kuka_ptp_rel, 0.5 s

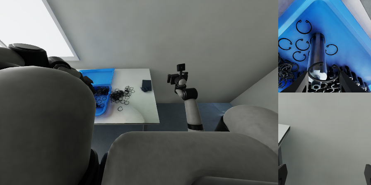R joints 13 12 0 -141 -2 41 -2, 592 -210 149, 99 -1 -11, 1 -99 16, 89. L joints -50 110 -46 -130 -11 -23 -69, 363 360 158, 5 12 -99, -79 61 4, 35. Torso joints 478. Base. Camera 64 59 478, 71 1 -71, 0 -100 -1

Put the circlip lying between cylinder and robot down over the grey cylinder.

L: PTP_REL {A1 1.43, A2 -7.27, A3 4.69, A4 10.68, A5 10.34, A6 2.03, A7 -11.03}
L: GRIP(32.4)
